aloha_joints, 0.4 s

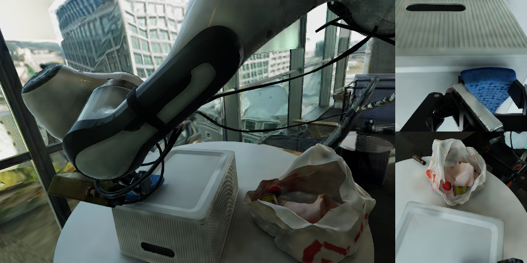R joints 26 44 13 -77 -41 118 109, 667 355 183, 29 -32 -90, 80 59 5, 55. Camera 175 449 498, 80 -50 -34, -56 -82 -11
[0.449, 0.774, 0.231, -1.345, -0.708, 2.059, 1.902, 0.64]

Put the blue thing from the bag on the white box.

[0.478, 0.796, 0.202, -1.340, -0.760, 2.076, 1.943, 0.97]
